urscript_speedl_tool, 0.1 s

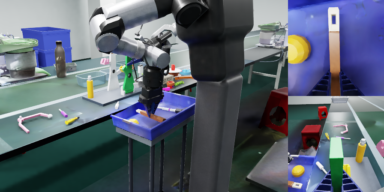R -84 295 1342, -64 25 -72, -75 0 67, 12. L 33 479 1120, -7 98 19, 78 -6 62, 16. Camera 473, 0 33 94, 100 -1 0

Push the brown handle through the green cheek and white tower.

speedl(in_tool([0.000, 0.000, 0.000, 0.00, 0.00, 0.00]), a=5) # right
rq_move(255) # right
speedl(in_tool([0.007, -0.015, -0.004, 0.00, -0.12, 0.02]), a=5) # left
rq_move(255) # left
